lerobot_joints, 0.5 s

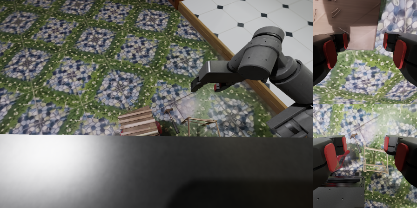R joints 146 -82 32 96 40 -109 -116, 560 -263 302, 28 0 -96, 0 -100 0, 106. L joints -69 -57 96 -64 -36 51 87, 177 725 -90, -13 5 -99, -98 -17 12, 106. Torso joints 435. Base. Camera 137 -2 984, 43 0 -90, 1 -100 1
{"right_j1.pos": 146.5, "right_j2.pos": -81.9, "right_j3.pos": 32.4, "right_j4.pos": 96.3, "right_j5.pos": 39.8, "right_j6.pos": -109.4, "right_j7.pos": -116.3, "right_grip.pos": 100, "left_j1.pos": -69.3, "left_j2.pos": -56.7, "left_j3.pos": 96.2, "left_j4.pos": -63.6, "left_j5.pos": -36.1, "left_j6.pos": 51.1, "left_j7.pos": 86.9, "left_grip.pos": 100, "t1.pos": 435.4, "forward.pos": 0.0, "left.pos": 0.0, "turn_left.pos": 0.0}

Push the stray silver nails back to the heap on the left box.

{"right_j1.pos": 146.5, "right_j2.pos": -81.9, "right_j3.pos": 32.4, "right_j4.pos": 96.3, "right_j5.pos": 39.8, "right_j6.pos": -109.4, "right_j7.pos": -116.3, "right_grip.pos": 100, "left_j1.pos": -69.0, "left_j2.pos": -55.8, "left_j3.pos": 94.3, "left_j4.pos": -62.4, "left_j5.pos": -38.8, "left_j6.pos": 51.1, "left_j7.pos": 87.5, "left_grip.pos": 99, "t1.pos": 435.4, "forward.pos": 0.0, "left.pos": 0.0, "turn_left.pos": 0.0}
